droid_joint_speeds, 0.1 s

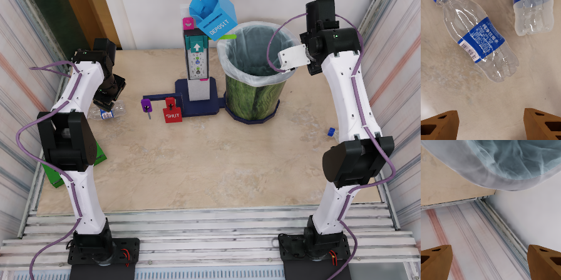R joints 6 107 122 -65 18 -104, 471 -308 326, 63 -26 -73, 77 31 56, 59. L joints -2 121 109 -65 -8 -69, 462 312 137, 23 14 -96, 90 -41 16, 48. Camera -168 -5 967, 49 0 -87, -2 -100 -1

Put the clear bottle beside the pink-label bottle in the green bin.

[-0.48, -0.06, -0.41, -0.21, -0.18, 0.19, 0.27, 0.38, 0.06, -0.28, 0.31, 0.01, -0.65, 0.48]
